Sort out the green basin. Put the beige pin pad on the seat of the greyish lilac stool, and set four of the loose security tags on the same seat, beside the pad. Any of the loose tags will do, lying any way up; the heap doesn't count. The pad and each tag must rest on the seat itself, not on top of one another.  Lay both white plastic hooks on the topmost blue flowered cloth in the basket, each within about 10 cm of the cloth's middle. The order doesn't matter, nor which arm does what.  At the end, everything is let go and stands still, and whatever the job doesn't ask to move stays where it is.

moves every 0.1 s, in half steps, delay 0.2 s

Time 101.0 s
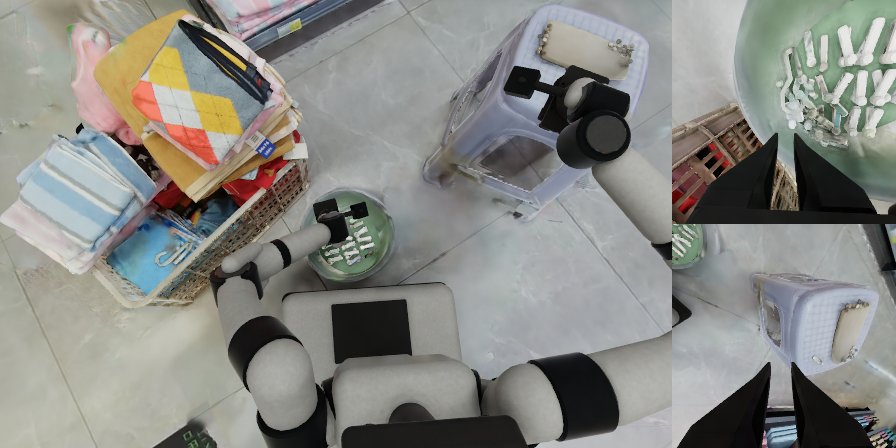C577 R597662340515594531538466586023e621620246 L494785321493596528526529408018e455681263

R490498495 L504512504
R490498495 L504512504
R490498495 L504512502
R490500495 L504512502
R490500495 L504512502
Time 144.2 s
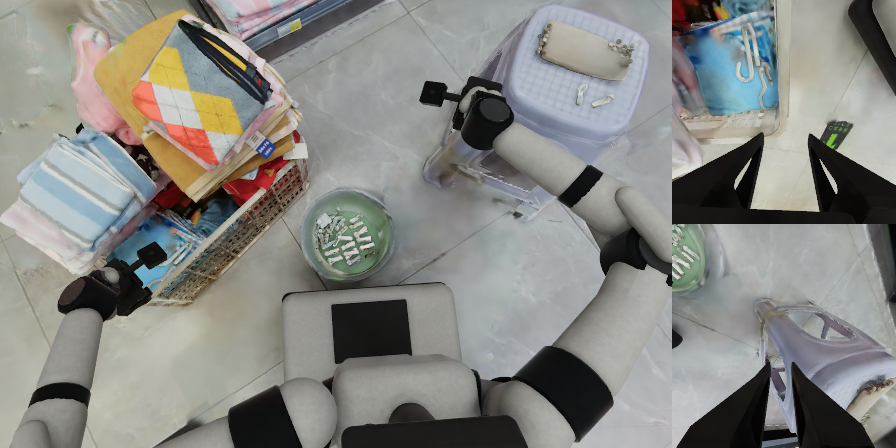C577 R566702357511595530526468591023e601635271 L393718261500600493571495430050e429616201

R374690472491494517500e442654530
R367686454490498519500e435656513
R364676437489500519500e428652495
R365660424488504521500e423642478
R368642412488508521500e423630464
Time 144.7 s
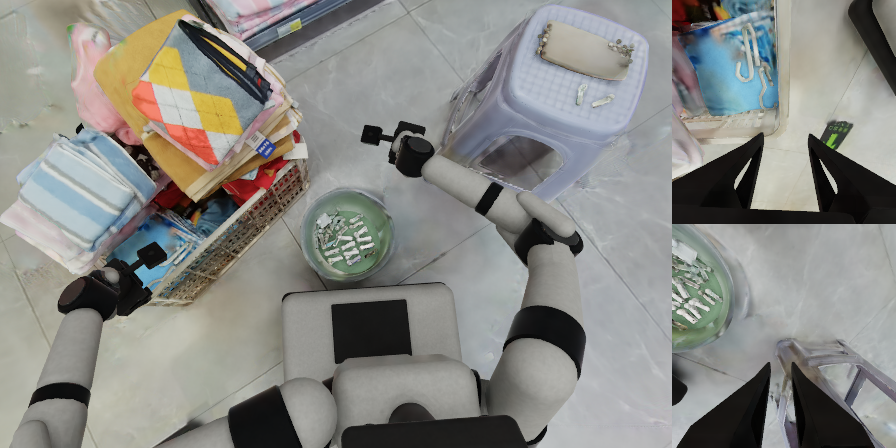C577 R535746351497597524525477594023e587669278 L393718261500600493571495430050e429616201

R379626408489510519500e423616452
R387608407487512517500e424600446
R399590410487512515500e428582444
R412572417487512513500e436564447
R427558426489512511500e446550452
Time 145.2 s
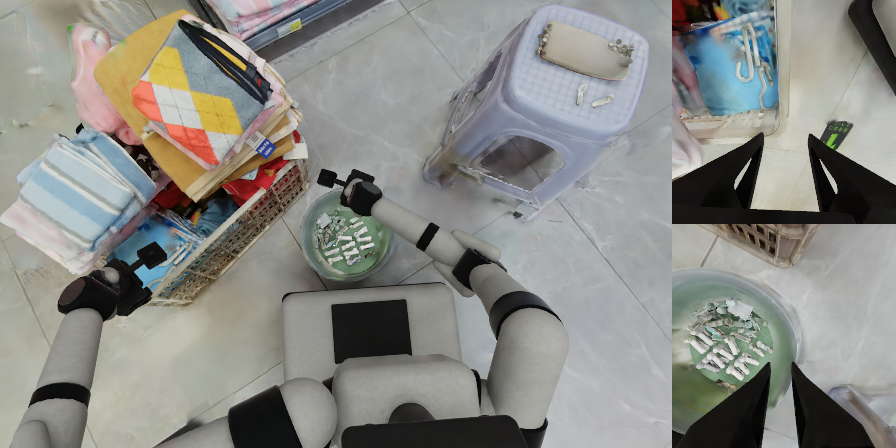C577 R505775330484597516535490593023e569696269 L393718261500600493571495430050e429616201

R444544440491512509500e457536459
R461532453492510505500e468526469
R482520473494506502500e479514480
R497510490e493508491
R504506498
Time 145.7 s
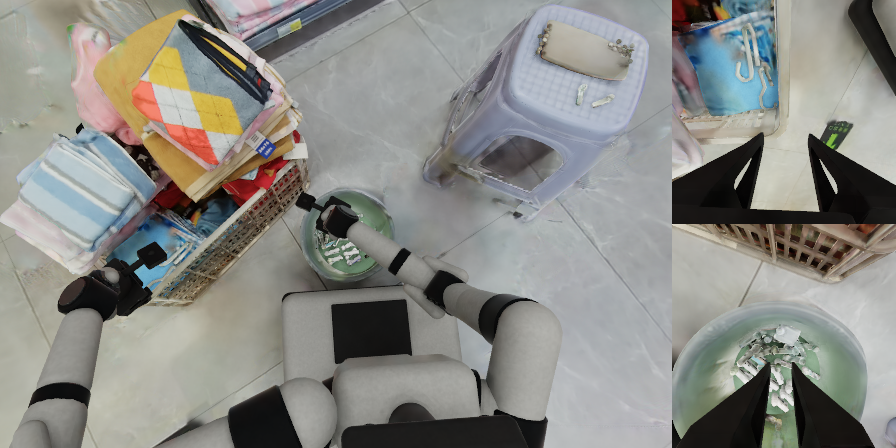C577 R492784316478597511542499591023e559705260 L393718261500600493571495430050e429616201

R506506498
R504506498
R504506498
R502504498
hold
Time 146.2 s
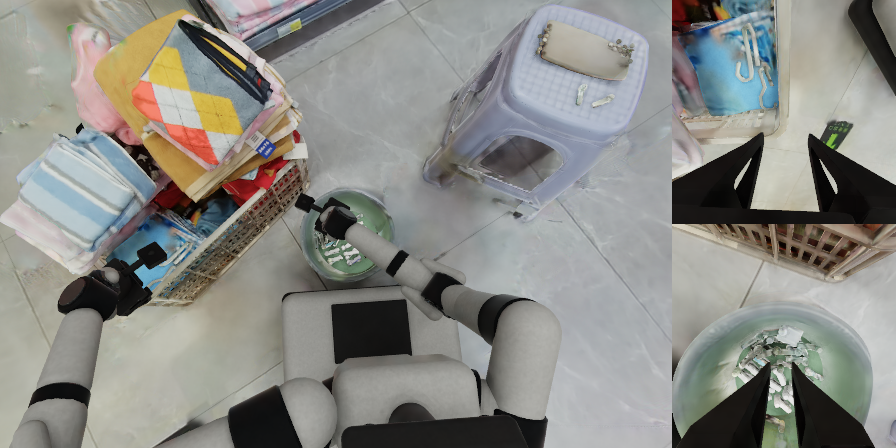C577 R492785316479597511543499590023e557706260 L393718261500600493571495430050e429616201

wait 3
R492520505
R483538511
R477542508502500504500
R473534510503500508500
R477528508505500510500
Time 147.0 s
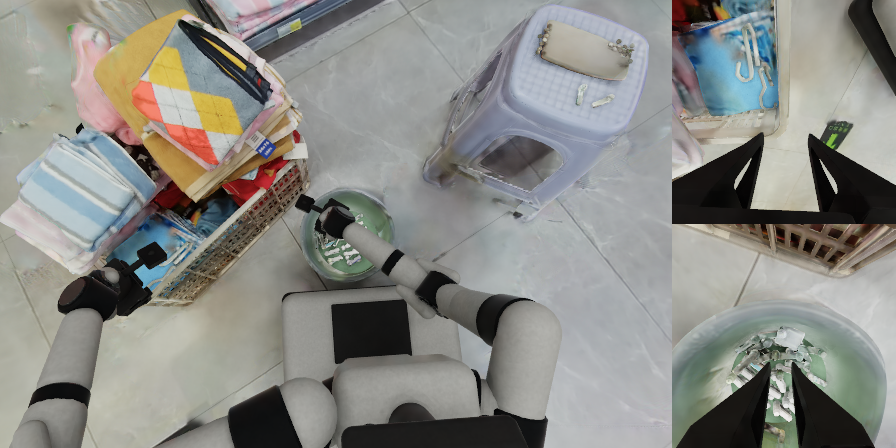C577 R491792318479597511544500590023e554705260 L393718261500600493571495430050e429616201

R483522507507500513500
R488520505509500517500
R494522504511500519500
R502522500509500515500
R502520498505500510500
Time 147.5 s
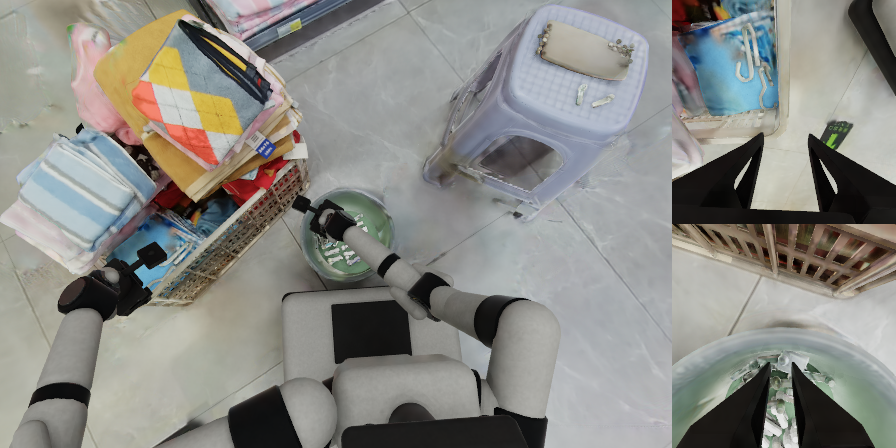C577 R485797320465592517543499590023e551706259 L393718261500600493571495430050e429616201

R496510502504500506500
R498508504
R496504502
R496500504
R498498506502500502495
